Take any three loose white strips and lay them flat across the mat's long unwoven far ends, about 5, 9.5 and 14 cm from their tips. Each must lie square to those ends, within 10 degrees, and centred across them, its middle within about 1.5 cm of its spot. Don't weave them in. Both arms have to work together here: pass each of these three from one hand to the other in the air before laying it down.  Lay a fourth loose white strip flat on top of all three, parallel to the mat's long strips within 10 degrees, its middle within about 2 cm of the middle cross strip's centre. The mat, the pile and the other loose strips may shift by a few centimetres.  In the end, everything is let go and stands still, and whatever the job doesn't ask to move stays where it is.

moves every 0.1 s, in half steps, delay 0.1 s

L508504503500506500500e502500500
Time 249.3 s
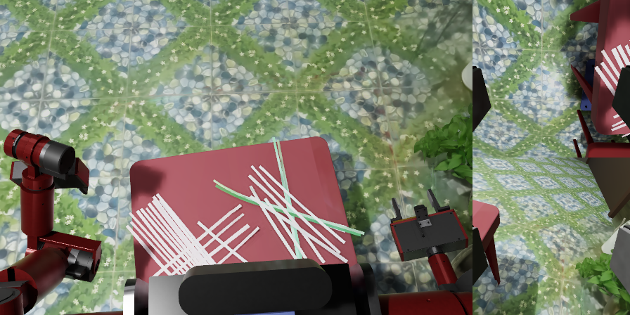C568 R612765325494537593594471518078e621733192 L392764327498600499600502508078e394742283

L531514512498522500500e512502501
L563528521496540500500e522504504
L595540523496558498500e532504504
L621552521494574498500e542506503
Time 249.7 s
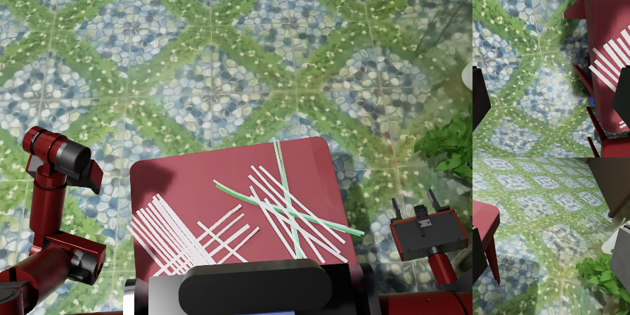C568 R612765325494537593594471518078e621733192 L404769332498600498598502479078e398743284

L641558515494582498500e550504504
L658562502496590496500e554504502
L665562488496594496500e558504500
L666560474498594496500e560500500
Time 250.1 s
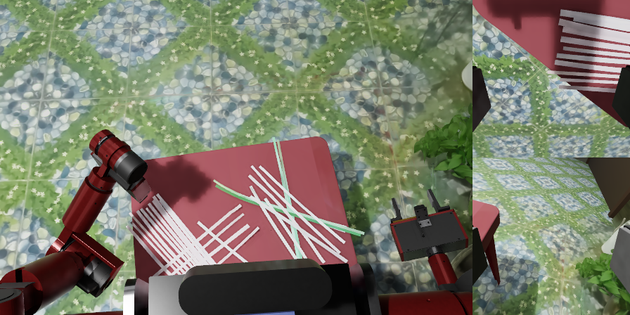C568 R612765325494537593594471518078e621733192 L437783333498600496562498422078e409744284

L659554462500590496500e558500498
L646548455502584496500e554498496
L626540453502576496500e550496496
L599532457502562498500e542494497
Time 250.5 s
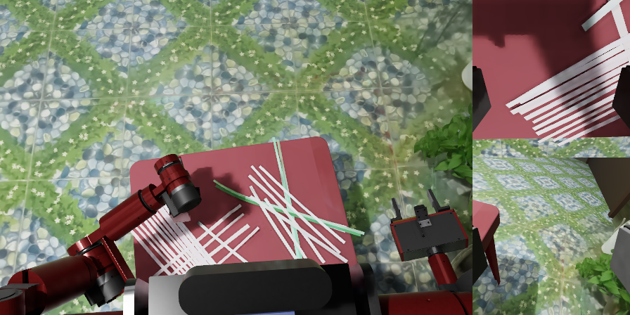C568 R612765325494537593594471518078e621733192 L468793324500600499503499400078e419743284

L575522465502544498500e532496496
L540510479502524500500e518498497
L515504493500510500500e506498498
hold
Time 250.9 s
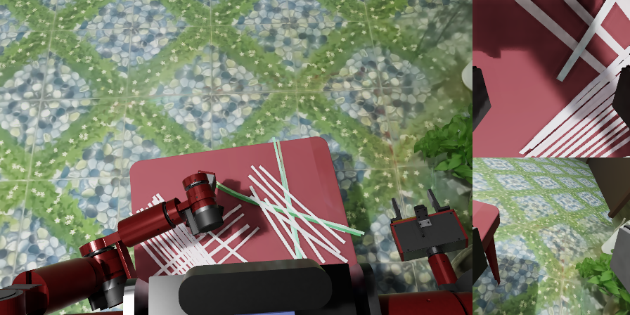C568 R612765325494537593594471518078e621733192 L478796320500600500481500402078e425743284

hold
hold
hold
R500500500497518544460
R500500500494534586460
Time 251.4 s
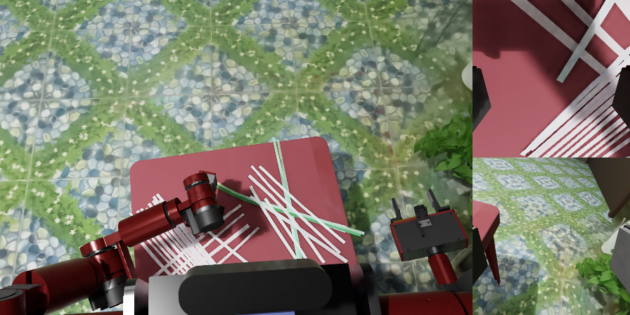C568 R612765325493537593598485513062e619733192 L478796320500600500481500402078e425743284

R500498500495538596460
R500498500495540596475
R500498500493540596487
R500498502493538596495e474506504
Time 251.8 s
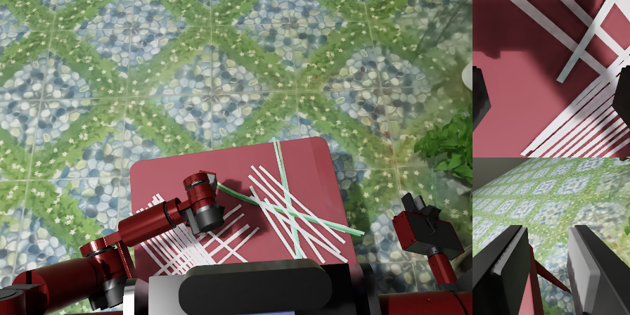C568 R612765325494537593581556483020e612734192 L478796320500600500481500402078e425743284

R500498502496520552500e492502501
R500498500499504510500
hold
hold
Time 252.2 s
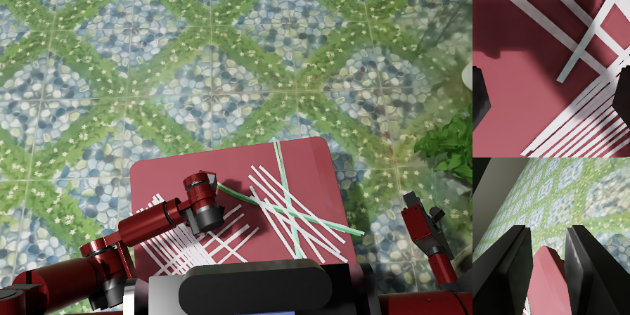C568 R612765325493537593564573475019e609734192 L478796320500600500481500402078e425743284

hold
R498502502e498502502
R494506504498500506500e500504504
R484510505495502514500e504508506
R475514506495502518500e505510510
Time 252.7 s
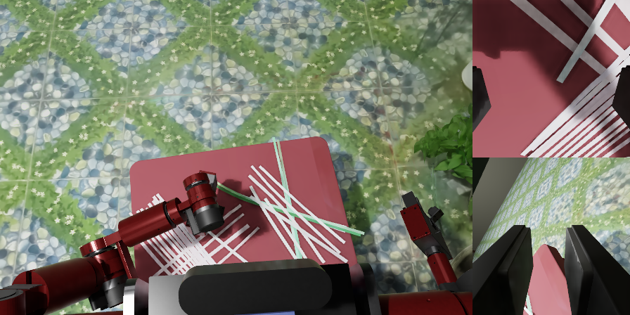C568 R610766326492539592560576473019e609736193 L478796320500600500481500402078e425743284

R467520508490500523500e507514515
R459522509486502527500e508520521
R451522510486502531500e510522523
R445528508483502535500e512522525
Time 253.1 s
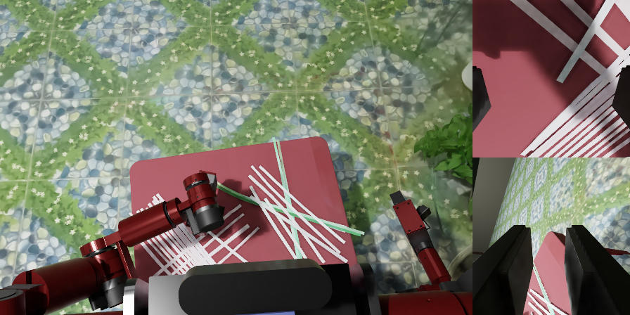C568 R601771327485546588542583464019e611739197 L478796320500600500481500402078e425743284

R439530505479502537500e512524529
R436532501475502534500e512526533
R432532499473504534500e513526535
R430532495471504536500e515526539
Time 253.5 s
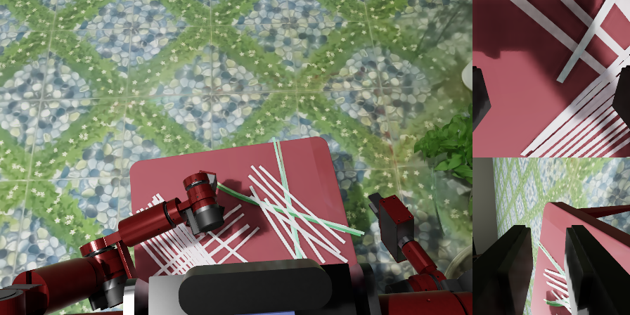C568 R588779327473556578517583447019e613744204 L478796320500600500481500402078e425743284

R431534489467506534500e515526541
R433534483466508530500e515526543
R434534477462506527500e515524547
R442534472460508523500e514524549
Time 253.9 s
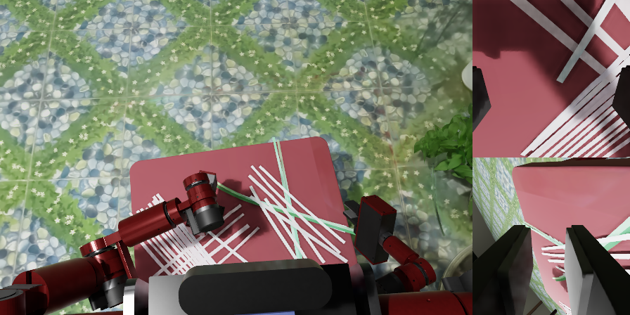C568 R573788322462568562495566425019e616749213 L478796320500600500481500402078e425743284

R448534468461510517500e514522549
R457534463459510513500e514518549
R467534461459512507500e516518551
R477532460462516503500e516514549
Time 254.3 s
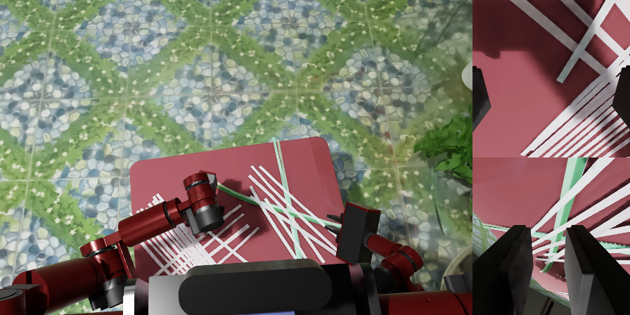C568 R563796313459581542481537409019e619754223 L478796320500600500481500402078e425743284

R489530459464516497500e515512547
R499530458464516493500e512510549
R507528460467518489500e513508547
R515526465471518486500e513506547
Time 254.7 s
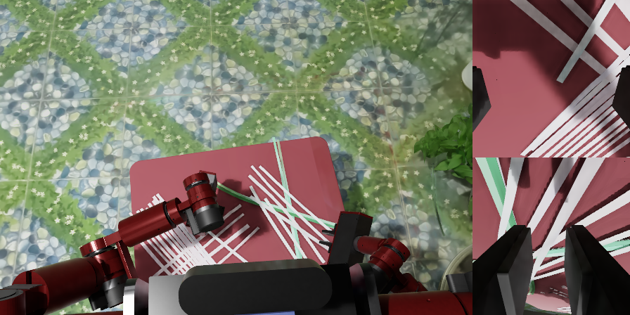C568 R563802303467592522468511406019e622756233 L478796320500600500481500402078e425743284

R522520470475518484500e511504543
R530518472477520482500e511504541
R532516476481520481500e509502539
R534512480485518481500e509500535
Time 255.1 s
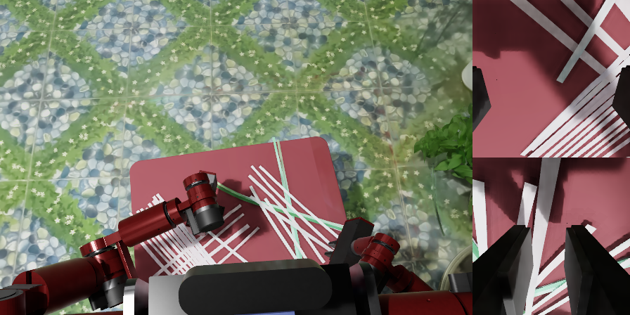C568 R569807296482598509454500411019e624757242 L478796320500600500481500402078e425743284

R533508482487516481500e508500531
R531506486489514483500e506500529
R527504492493512485500e504500522
R525502494495510488500e505500518
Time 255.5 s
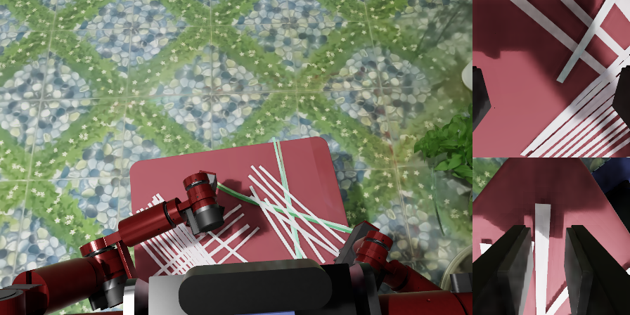C568 R575808293496600502444499417019e626757248 L478796320500600500481500402078e425743284

R518500495497506492500e503500512
R510500499498504494500e501500508
Re500500504
hold
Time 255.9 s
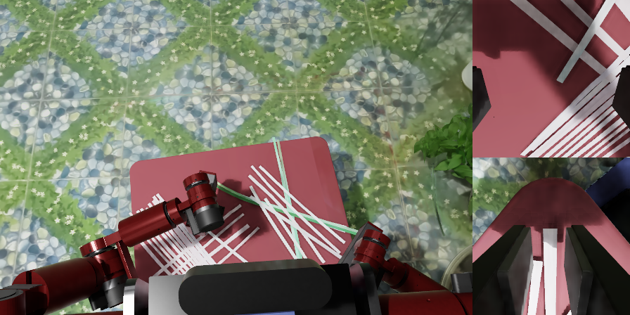C568 R578808292500600500441500419019e626757250 L478796320500600500481500402078e425743284

hold
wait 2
R498508500
R498516500
R500520500
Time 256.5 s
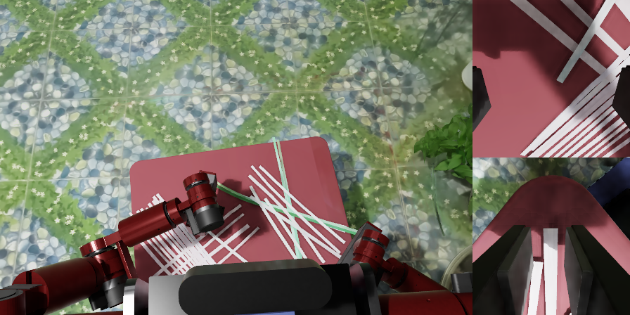C568 R577810292500600500441500419019e626757250 L478796320500600500481500402078e425743284

R500520498
R500512498
R502506498
R502504500
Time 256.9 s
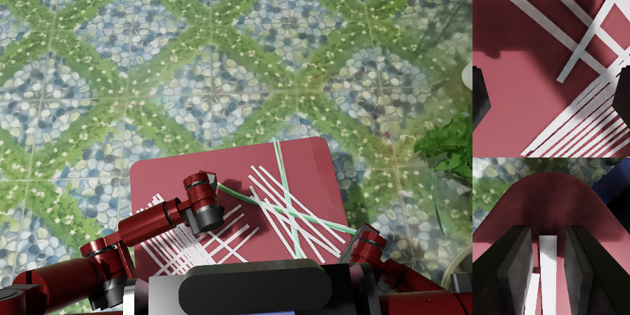C568 R577813292500600500441500419019e626757249 L478796320500600500481500402078e425743284

R500504500e493502487
R500504500e491502487
R498504498
hold
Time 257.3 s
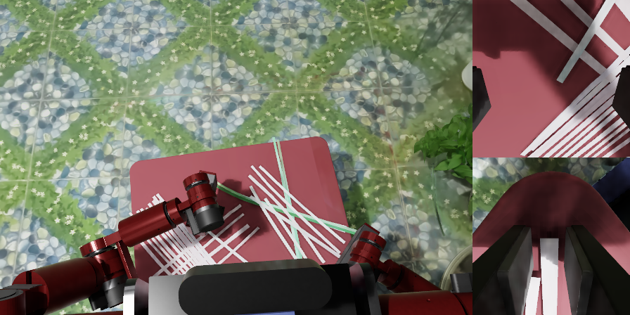C568 R577813292500600500441500419019e625757248 L478796320500600500481500402078e425743284

R500502500
R500504500
R500502500500498500481
R500500498500498500481
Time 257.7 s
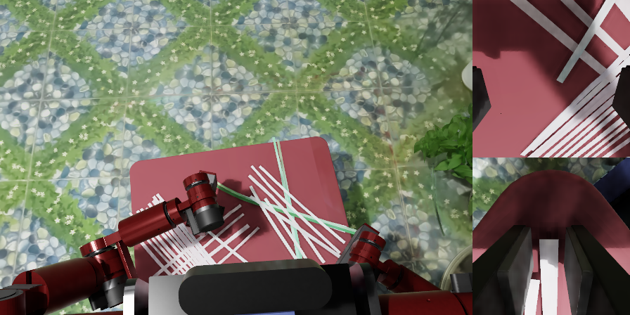C568 R577814292500600500442500419008e625757248 L478796320500600500481500402078e425743284

R500500500500500500493
R502502500500500500493
R500500500500500500493
R500490500
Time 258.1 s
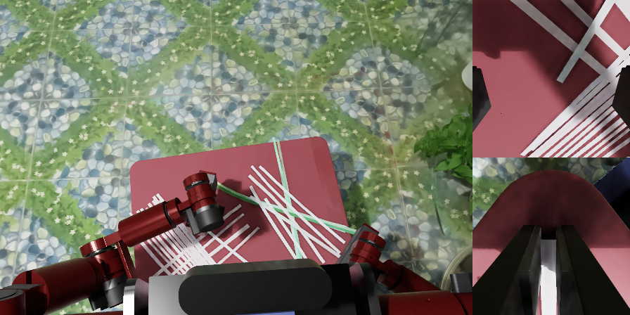C568 R577814292500600500442500419008e625757248 L478796320500600500481500402078e425743284

R500480500
R498474500
R498472502e484504493
R498472502e482504493
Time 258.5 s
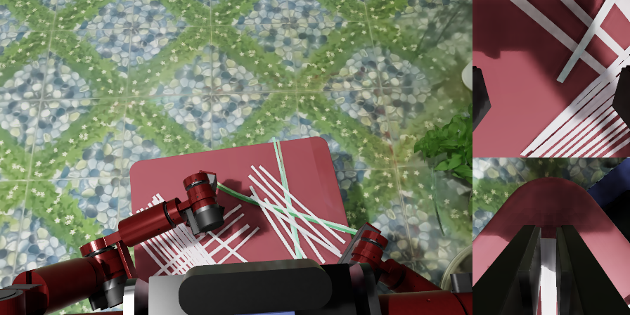C568 R578809292501600500442501419008e624757248 L478796320500600500481500402078e425743284

R496482500
R498494500
hold
hold
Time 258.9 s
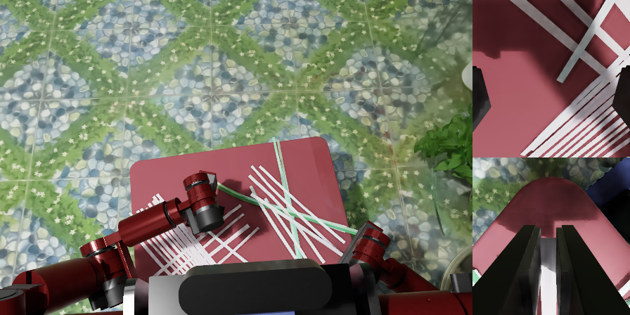C568 R577807292500600500442500419008e622758248 L478796320500600500481500402078e425743284

hold
R484502505500496502493e495500508
R443504514499490508493e480502533
R396506522497480512493e459502565
R363504530497472512493e441496596
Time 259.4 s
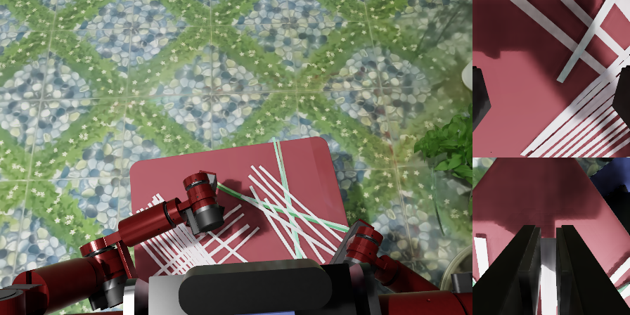C568 R565808294495600498449496414008e617757256 L478796320500600500481500402078e425743284

R349496535499468510493e427484615
R353492537500466506493e419468622
R369488540502470500493e415452622
R392484544506476494493e415438612
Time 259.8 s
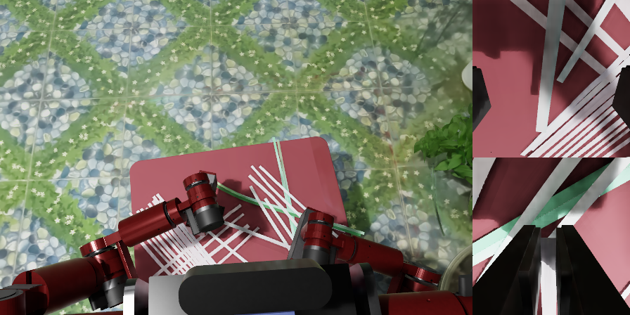C568 R535807300492599494471492405008e602751278 L478796320500600500481500402078e425743284

R418484550509482491493e423430596
R442484552509488489493e434432575
R464482547509494491493e450444552
R480488531506498494493e470464530
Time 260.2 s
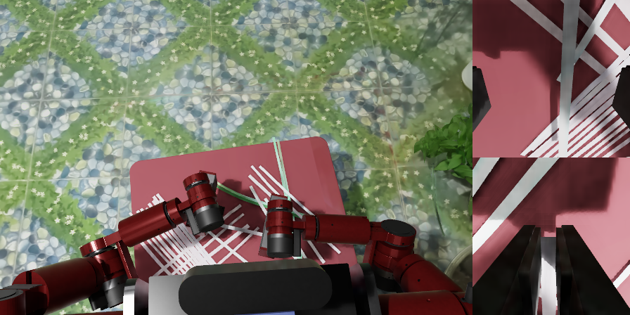C568 R521805309499600498480498402008e589740294 L478796320500600500481500402078e425743284

R493494514e489486511
R498498504
hold
hold
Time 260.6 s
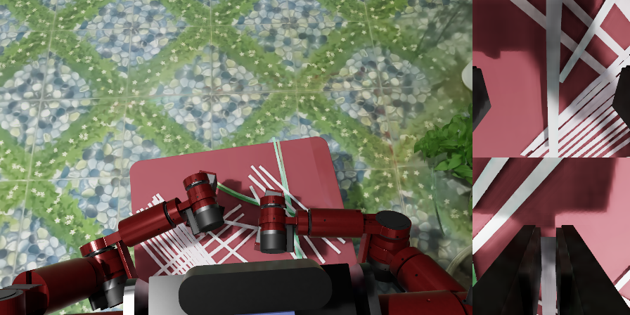C568 R521804311500600500480500402008e586736297 L478796320500600500481500402078e425743284

hold
R500488500
R500476502
R500472504
R500482502
R498482502
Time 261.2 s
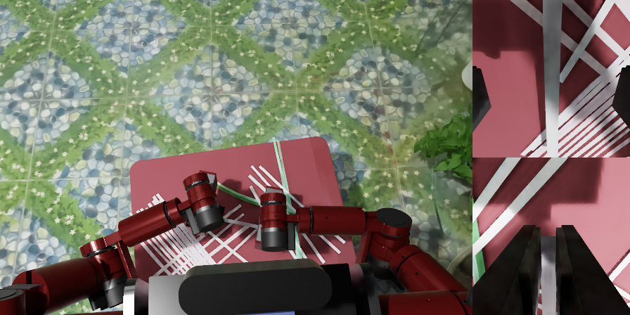C568 R521799311500600500480500402008e586735299 L478796320500600500481500402078e425743284

R498476500
R498478500
R500490500
hold
